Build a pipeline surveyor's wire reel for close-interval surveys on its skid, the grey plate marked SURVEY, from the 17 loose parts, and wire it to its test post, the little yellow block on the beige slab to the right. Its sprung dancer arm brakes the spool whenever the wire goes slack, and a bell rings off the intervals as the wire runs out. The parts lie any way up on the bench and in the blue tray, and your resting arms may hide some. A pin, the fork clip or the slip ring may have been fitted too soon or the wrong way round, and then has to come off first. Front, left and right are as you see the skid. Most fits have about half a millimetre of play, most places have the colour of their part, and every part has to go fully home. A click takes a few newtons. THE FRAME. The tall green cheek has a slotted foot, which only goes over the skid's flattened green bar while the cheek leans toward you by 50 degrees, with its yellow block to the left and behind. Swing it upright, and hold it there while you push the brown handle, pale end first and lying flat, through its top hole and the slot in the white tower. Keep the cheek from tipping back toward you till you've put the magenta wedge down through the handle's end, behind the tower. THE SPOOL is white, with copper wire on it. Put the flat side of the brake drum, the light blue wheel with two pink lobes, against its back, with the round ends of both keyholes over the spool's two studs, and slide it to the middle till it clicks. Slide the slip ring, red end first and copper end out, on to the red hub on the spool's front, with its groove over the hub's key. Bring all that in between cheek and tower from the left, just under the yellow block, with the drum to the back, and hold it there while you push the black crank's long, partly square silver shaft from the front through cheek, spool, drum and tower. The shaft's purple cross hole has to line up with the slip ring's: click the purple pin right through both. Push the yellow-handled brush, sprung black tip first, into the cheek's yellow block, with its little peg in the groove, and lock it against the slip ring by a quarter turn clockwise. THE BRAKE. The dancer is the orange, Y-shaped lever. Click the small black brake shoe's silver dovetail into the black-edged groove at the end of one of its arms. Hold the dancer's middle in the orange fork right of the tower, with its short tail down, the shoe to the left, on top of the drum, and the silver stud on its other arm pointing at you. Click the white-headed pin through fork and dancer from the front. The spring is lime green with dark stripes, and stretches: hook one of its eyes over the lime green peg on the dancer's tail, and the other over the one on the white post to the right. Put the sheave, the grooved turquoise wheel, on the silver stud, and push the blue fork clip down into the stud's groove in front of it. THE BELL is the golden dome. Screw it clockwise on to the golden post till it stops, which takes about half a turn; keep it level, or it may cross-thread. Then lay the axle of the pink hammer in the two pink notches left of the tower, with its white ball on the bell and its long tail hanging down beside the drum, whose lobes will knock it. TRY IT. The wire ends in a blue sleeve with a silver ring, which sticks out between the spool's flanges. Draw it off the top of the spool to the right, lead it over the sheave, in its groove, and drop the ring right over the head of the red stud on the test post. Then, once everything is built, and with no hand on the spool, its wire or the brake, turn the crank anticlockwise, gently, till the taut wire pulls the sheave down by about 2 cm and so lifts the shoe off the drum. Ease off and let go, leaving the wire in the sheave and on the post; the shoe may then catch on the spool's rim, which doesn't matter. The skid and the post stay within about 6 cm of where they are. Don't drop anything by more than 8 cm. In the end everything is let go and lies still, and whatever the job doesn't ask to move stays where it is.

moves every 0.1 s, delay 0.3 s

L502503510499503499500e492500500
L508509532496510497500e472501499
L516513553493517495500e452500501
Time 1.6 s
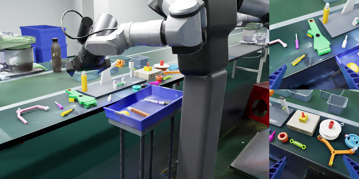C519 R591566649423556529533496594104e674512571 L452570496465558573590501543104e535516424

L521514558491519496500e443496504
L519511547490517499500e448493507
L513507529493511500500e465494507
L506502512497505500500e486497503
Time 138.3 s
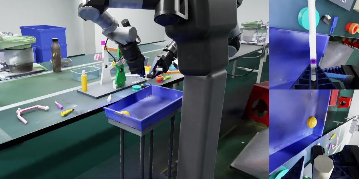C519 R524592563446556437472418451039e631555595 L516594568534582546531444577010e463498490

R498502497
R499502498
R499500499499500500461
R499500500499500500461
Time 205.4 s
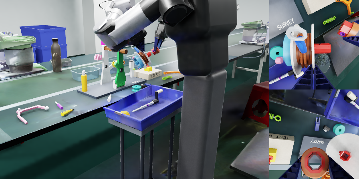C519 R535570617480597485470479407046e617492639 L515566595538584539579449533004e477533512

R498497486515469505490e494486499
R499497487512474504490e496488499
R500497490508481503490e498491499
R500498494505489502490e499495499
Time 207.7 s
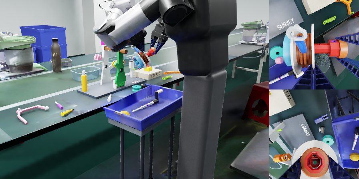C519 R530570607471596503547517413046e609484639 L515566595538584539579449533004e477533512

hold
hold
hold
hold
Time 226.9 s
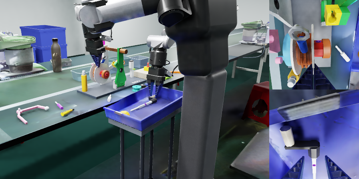C519 R529622563496598483558488419039e574524624 L456583573514598517575500434004e465512501

R502508499
R501509499
R501509499
R501506500500500500461
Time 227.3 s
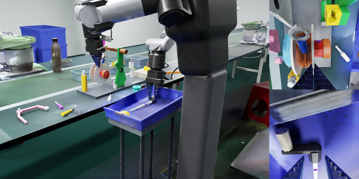C519 R528625562496598482557487419039e573527623 L456583573514598517575500434004e465512501

R501503500500500500461
R502501500500500499476
R502501500500500499478
R502501500500500500478
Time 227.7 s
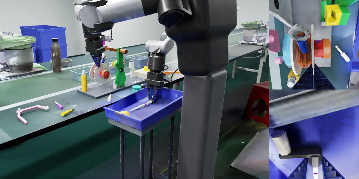C519 R528627562496598482557488419024e573528622 L456583573514598517575500434004e465512501

R502502500500500500478
R502495500
R502489500
R499485501
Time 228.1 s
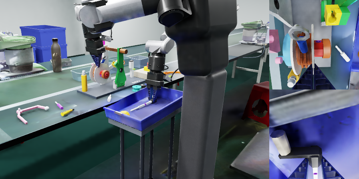C519 R528627562496598482557488419024e573528622 L456583573514598517575500434004e465512501

R497484500
R497486500
R497492500
R498497501
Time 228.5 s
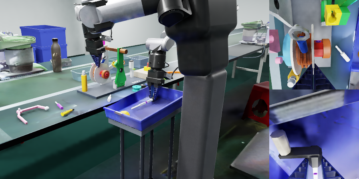C519 R529624562497598482557487419024e573526623 L456583573514598517575500434004e465512501

R499498501
R499498501
R498499500
R498499500
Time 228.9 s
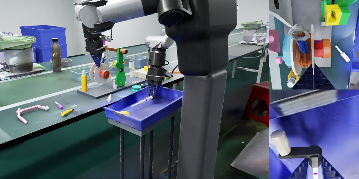C519 R529621562497598482557487419024e573524624 L456583573514598517575500434004e465512501

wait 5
R502499495498501499490e501502500
R506498482492502498490e506508500
R511496465484504496490e514516499
R513490451477507495490e522523498
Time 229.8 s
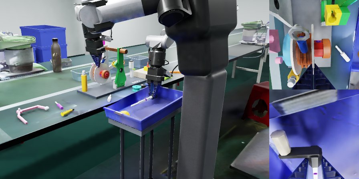C519 R528621561497598481556486419024e574526624 L456583573514598517575500434004e465512501

R510481443472511495490e529528496
R504472442468515496490e536531494
R495462447465518497490e542532491
R485456460464522498490e547531487
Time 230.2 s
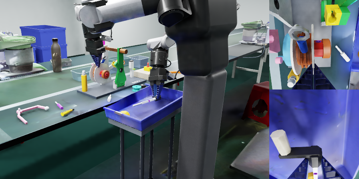C519 R533616542500588452547458422024e582533622 L456583573514598517575500434004e465512501

R475455478466527499490e550528484
R469459500469531499490e553524481
R467465519472532499490e553519478
R469476537476533498490e551514476
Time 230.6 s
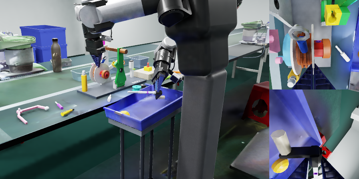C519 R527598524480553418524421443024e600545617 L456583573514598517575500434004e465512501

R475489550481534497490e549509476
R484501557485532496490e545504477
R493507555489528495490e538501479
R499513550492523494490e531499482
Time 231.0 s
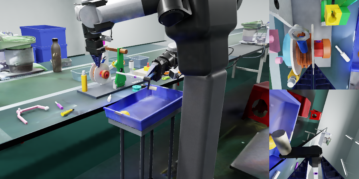C519 R515586535446526420504406466024e617551610 L456583573514598517575500434004e465512501

R504511538495517496490e523498486
R504509523497510497490e514498492
R503504509499504498490e505499497
R501502502
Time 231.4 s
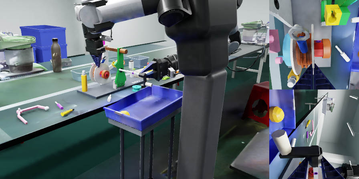C519 R512589558419520444488402483024e632551602 L456583573514598517575500434004e465512501

hold
hold
hold
L504500503
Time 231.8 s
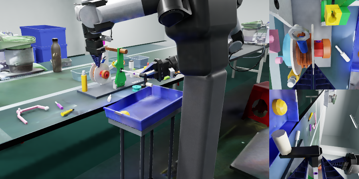C519 R512590560418520447486402485024e635551600 L456583573514598517575500434004e465512501

L507500507
L505500506
L504500505
L504500505
L505500505
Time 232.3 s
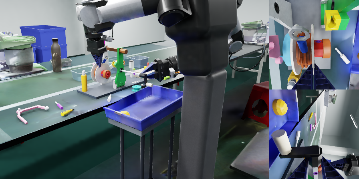C519 R513590560418520447486402485024e635551600 L458583575515597517575500434004e466512502

L504500504
L504500505
L504500505
L503500504
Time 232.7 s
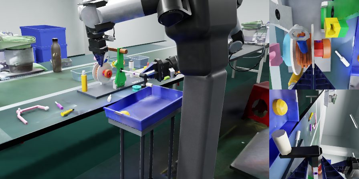C519 R513590560418521447486402485024e635551600 L459583577515598517575500434004e466513504

L503500503
L503500503
L502500503
L502500503
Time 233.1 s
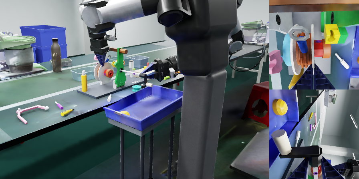C519 R513590560418521447486402485024e635551600 L461583579515597517575500434004e466513506

L502500502
L502500502
hold
L501500502
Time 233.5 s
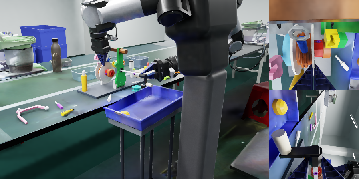C519 R513590560418521447486402485024e635551600 L462583580515597517575500434004e467513507

L501501501
L502501502
L502500502
L502500503
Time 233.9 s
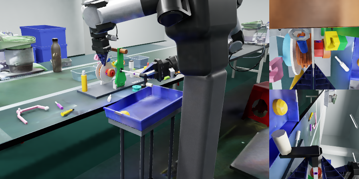C519 R513590560418521447486402485024e635551600 L463583581515598517575500434004e467513508

L502500503
L502500502
hold
hold
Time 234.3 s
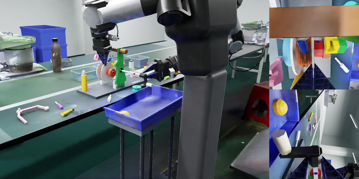C519 R513590560418521447486402485024e635551600 L464583582515598517575500434004e467513508

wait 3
L503500504
L506500507
L505500506
L503500505
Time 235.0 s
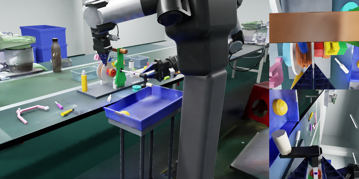C519 R513590560418521447486402485024e635551600 L465583583514598517575500434004e468513509

L504500505
L505500505
L504500505
L504500505
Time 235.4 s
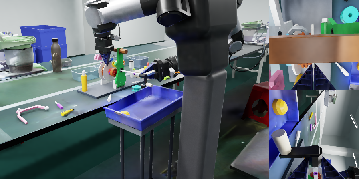C519 R513590560418521447486402485024e635551600 L467583585515598517575500434004e468513512

L504500504
L503500503
L502499503
L502499503
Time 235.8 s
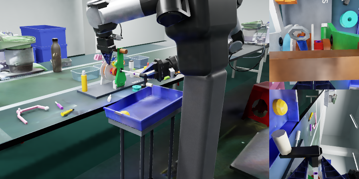C519 R513590560418521447486402485024e635551600 L469583587515598517575500434004e469513513

L502499503
L502499503
L501498502
L501499502
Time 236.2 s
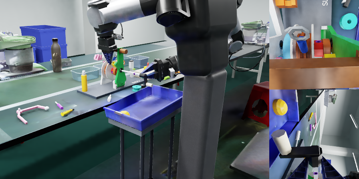C519 R513590560418521447486402485024e635551600 L470582588515598517575500434004e469513515

L503496504
L505494506
L503495505
L501498501
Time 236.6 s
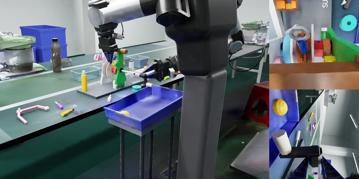C519 R513590560418521447486402485024e635551600 L470582589514598517575500434004e470513516

hold
hold
R498500502
R496500504
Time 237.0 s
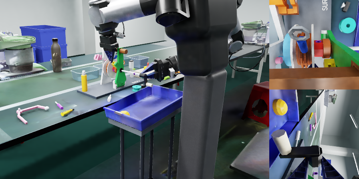C519 R513590560418521447486402485024e635551600 L472580591514598516575500434004e470512517

R495499505
R496498504
R496499504
R496499504
R496499504
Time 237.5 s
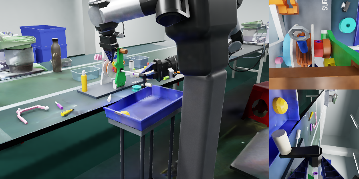C519 R511590561418521447485402485024e634551601 L471580591514598516575500434004e470512517

R497499503
R497499503
R497498503
R497498504
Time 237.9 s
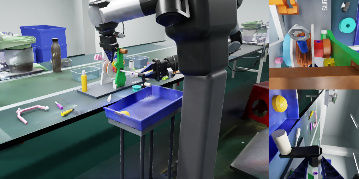C519 R510590562418521447485402484024e633551602 L472580591514598517575500434004e470512517

R497499504
R496499504
R496499503
R496499503
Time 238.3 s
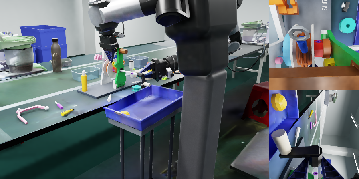C519 R509590563418521447485402484024e632552602 L472580591514598517575500434004e470512517

R497499504
R498499503
R499499502
R499499502
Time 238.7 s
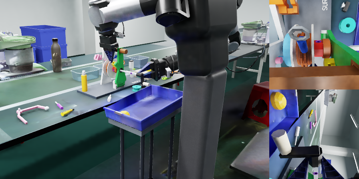C519 R508590564418521446486402485024e631552602 L471580590514598517575500434004e470512517

R499500502
R499500502
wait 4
R496500503
R493500506
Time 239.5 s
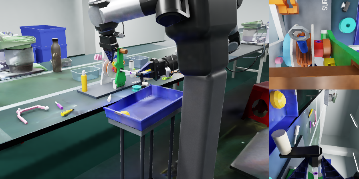C519 R508590564418520447486402485024e630552603 L471580590514598517575500434004e470512517

R492500507
R493500506
R494500505501501500490
R495500505
R495500504
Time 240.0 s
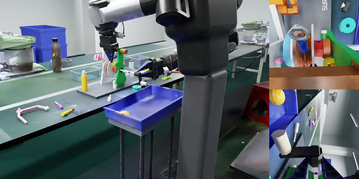C519 R505590567418521447485402485024e628552604 L471580590514598517575500434004e470512517

R496500503
R497500502
R496500502
R496500503
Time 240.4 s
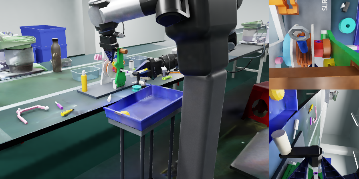C519 R503590569417521448485402484024e627552605 L472580591514598517575500434004e470512517

R497500503
R497500502
R497500502
R497500502
